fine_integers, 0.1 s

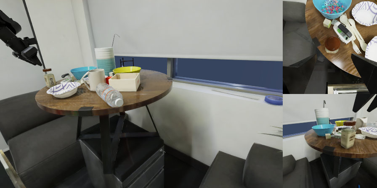R 349 281 142, 50 0 -87, 1 -100 1, 75. Camera 76 -619 230, 74 56 -36, 59 -81 -5
34889,28113,14224,30306,118,8123,7514

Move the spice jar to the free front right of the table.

36414,28290,11099,30247,-562,8011,7583
